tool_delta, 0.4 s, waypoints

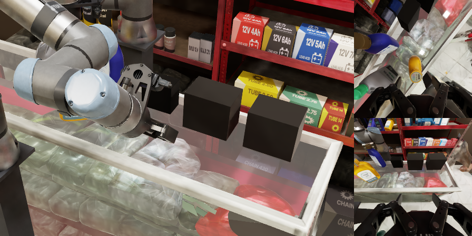R -32 665 814, 29 74 60, 90 0 -44, 87. L -267 686 1155, 0 100 0, 17 0 -99, 88. Camera 894, 2 61 79, 100 -3 0

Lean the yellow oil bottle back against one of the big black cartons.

R500500500 L501498516500500499500
